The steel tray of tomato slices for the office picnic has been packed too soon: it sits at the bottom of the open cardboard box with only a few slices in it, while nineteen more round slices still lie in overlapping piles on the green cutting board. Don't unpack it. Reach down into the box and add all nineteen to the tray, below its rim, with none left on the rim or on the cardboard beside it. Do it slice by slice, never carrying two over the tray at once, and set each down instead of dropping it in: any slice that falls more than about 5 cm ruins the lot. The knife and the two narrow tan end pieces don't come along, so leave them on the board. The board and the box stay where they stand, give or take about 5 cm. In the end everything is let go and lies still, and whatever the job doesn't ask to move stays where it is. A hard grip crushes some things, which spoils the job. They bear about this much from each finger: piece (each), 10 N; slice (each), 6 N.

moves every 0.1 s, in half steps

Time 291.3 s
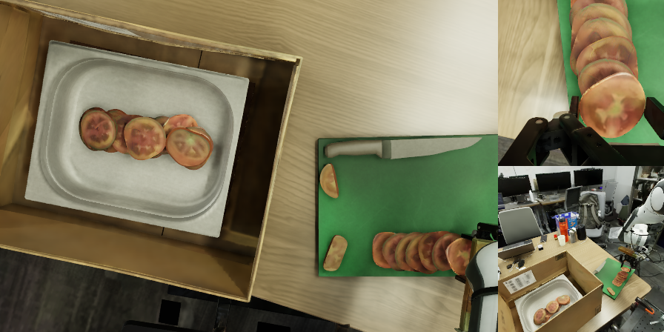C597 R576801178465594500512505599064e534651131

hold
hold
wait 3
R499480501
R496458504
R481420509
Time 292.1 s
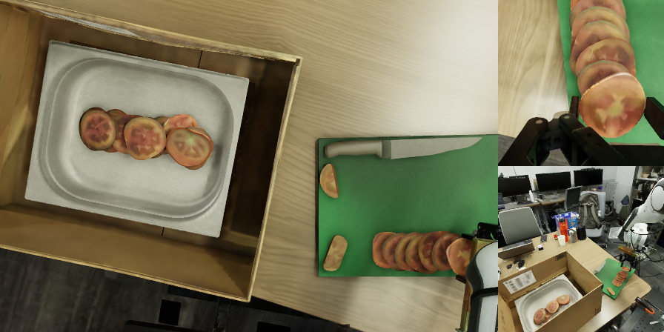C597 R575798179465594499511505599064e532649130

R468390514
R440364521
R418348523503500497500
R395348527
R381352527501502496500
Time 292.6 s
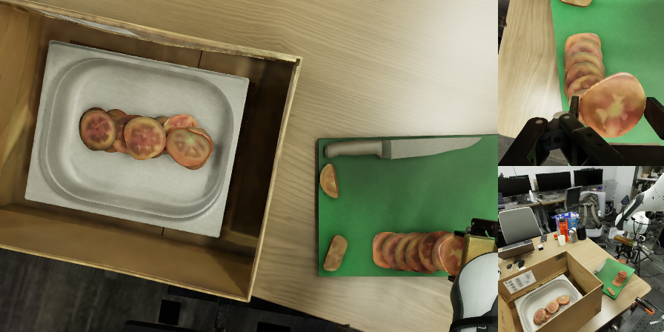C597 R567777184466594499511505599064e523639121

R371364529503502494500
R366376532503502494500
R359388537503502494500
R355396539503504494500
R352408544504504493500
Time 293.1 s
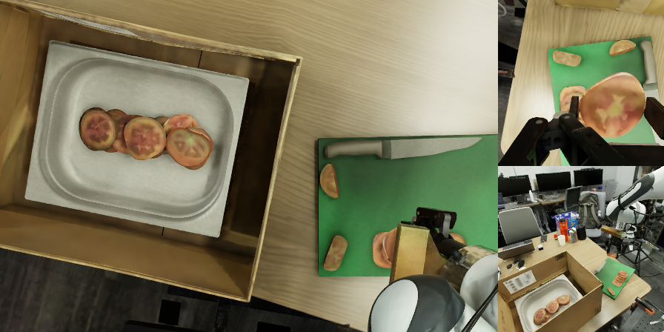C597 R543753193468595499512505599064e510630104

R351416546502504491500
R347426547504504490500
R345436552504504490500
R343448555504504490500
R343458558504504490500
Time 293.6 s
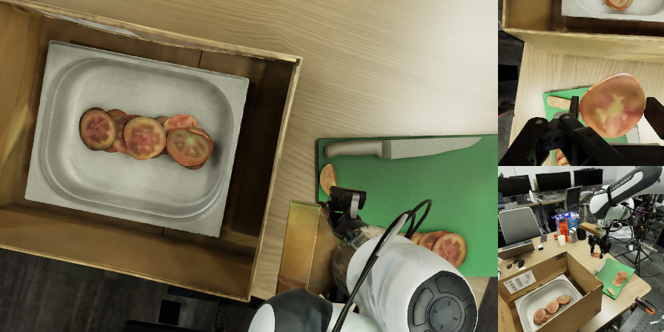C597 R511737203474596501515503599064e502627095

R342474565504504490500
R342486576505504491500
R344514583507504493500
R346542587507504493500
R360586586505504494500
